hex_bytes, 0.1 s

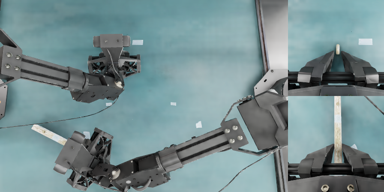R -148 722 8, -62 72 31, 44 0 90, 15. L -50 756 307, -3 65 76, 100 -1 4, 15. Camera 769, 5 98 21, 100 -5 0

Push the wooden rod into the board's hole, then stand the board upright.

806803802800800800F7A8047FF7FA800800800FFF
